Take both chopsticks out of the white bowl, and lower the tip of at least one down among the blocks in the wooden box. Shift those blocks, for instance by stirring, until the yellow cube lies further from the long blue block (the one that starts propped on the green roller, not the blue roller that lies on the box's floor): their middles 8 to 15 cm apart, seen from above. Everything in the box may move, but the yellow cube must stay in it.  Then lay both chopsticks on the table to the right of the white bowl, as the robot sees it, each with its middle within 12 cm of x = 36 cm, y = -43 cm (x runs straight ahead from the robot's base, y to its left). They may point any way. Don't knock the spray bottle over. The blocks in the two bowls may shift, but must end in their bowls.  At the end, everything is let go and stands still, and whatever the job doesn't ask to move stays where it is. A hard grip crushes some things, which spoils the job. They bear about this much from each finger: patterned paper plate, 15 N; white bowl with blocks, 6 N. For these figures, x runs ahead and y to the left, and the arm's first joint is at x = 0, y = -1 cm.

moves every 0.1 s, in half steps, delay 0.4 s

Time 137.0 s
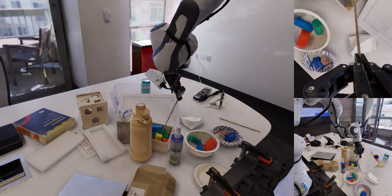C528 R541611454534593514462500593005e559474363

R492494478
R492494477
R492494477
R494494478
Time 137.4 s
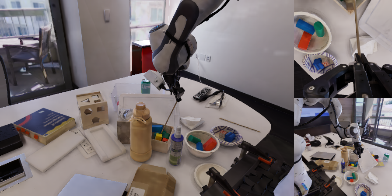C528 R540612452534593513462500593005e558474363

R494492476
R494492476
R494492476
R494492476
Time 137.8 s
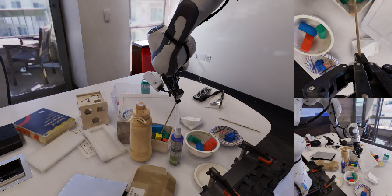C528 R539612450534593513462501593005e558474362

R494490476
R496490478
R496490478
R496490476
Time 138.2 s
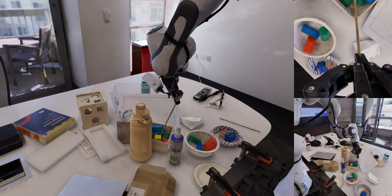C528 R538613447534593513462501593005e558473361

R496490478
R496490478
R498490478
R499490484
